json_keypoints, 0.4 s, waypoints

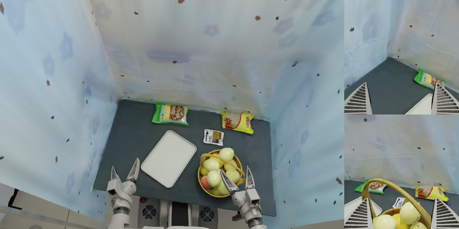R 326 -239 259, 94 19 -30, 18 -98 -4, 116. L 338 278 238, 92 11 -37, 24 -91 34, 119. Camera -4 53 1374, 48 1 -87, 4 -100 1
{"right": {"points": [214.1, -261.4, 295.0, 314.0, -172.2, 261.7, 338.8, -306.0, 256.3]}, "left": {"points": [227.2, 265.7, 282.7, 354.7, 214.9, 261.9, 321.2, 341.7, 214.5]}}

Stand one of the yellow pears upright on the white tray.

{"right": {"points": [185.6, -246.4, 272.2, 264.0, -153.0, 222.8, 303.5, -252.6, 214.2]}, "left": {"points": [202.3, 280.9, 281.1, 337.2, 257.1, 259.4, 278.7, 374.6, 213.0]}}
